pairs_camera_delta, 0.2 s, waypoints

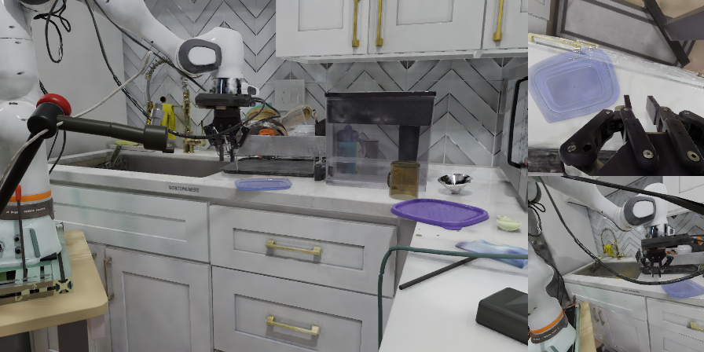R -103 -52 1188, -2 98 17, -98 -5 18, 27. Camera 252, 0 -98 -19

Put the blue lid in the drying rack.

position x=+12 y=+18 z=+4 rotation rx=+0.9 ry=+0.2 rz=-1.1 grip=-1
